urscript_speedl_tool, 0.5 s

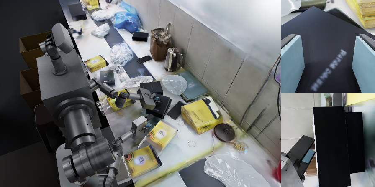R 59 1011 683, 73 17 66, -13 99 -11, 81. L 120 986 833, 83 51 24, 28 0 -96, 40. Camera 1106, 0 74 68, 100 1 0

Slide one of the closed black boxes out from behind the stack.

speedl(in_tool([0.000, 0.000, 0.000, 0.00, 0.00, 0.00]), a=5) # right
rq_move(0) # right
speedl(in_tool([0.012, 0.013, -0.023, 0.00, 0.00, 0.00]), a=5) # left
rq_move(132) # left
